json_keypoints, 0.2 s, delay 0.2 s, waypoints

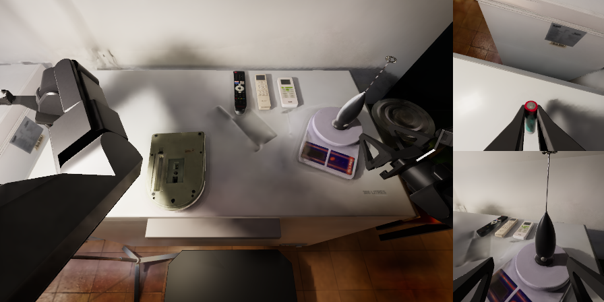R 482 -330 155, 94 33 -9, 32 -95 -4, 83. L 580 519 66, -5 62 -78, 97 22 11, 13. Base. Camera 219 22 530, 51 -1 -86, -1 -100 0
{"right": {"points": [368.9, -368.6, 165.9, 465.2, -280.9, 157.1, 498.5, -378.2, 152.9]}, "left": {"points": [586.2, 444.5, 160.0, 596.2, 522.8, 68.1, 564.1, 515.6, 64.4]}, "base": [0.0, 0.0, 0.000]}

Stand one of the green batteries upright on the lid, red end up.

{"right": {"points": [369.1, -368.0, 165.8, 465.2, -279.9, 157.0, 498.7, -377.8, 152.3]}, "left": {"points": [573.5, 421.6, 133.3, 568.7, 528.8, 78.6, 548.5, 525.1, 77.0]}}
